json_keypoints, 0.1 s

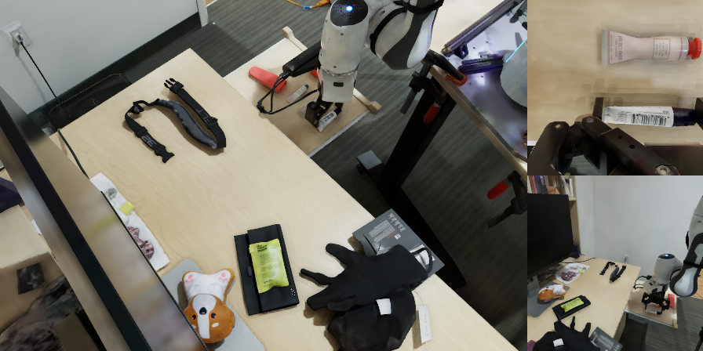R 382 -221 -55, -1 -1 -100, -97 -25 1, 82. Camera 808 257 832, -20 -40 -89, -89 46 0
{"arm": {"points": [383.5, -220.2, 64.6, 431.5, -208.4, -56.0, 333.0, -233.3, -54.8]}}

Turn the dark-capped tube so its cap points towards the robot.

{"arm": {"points": [382.8, -220.7, 65.2, 424.5, -210.2, -55.3, 338.6, -231.9, -54.3]}}
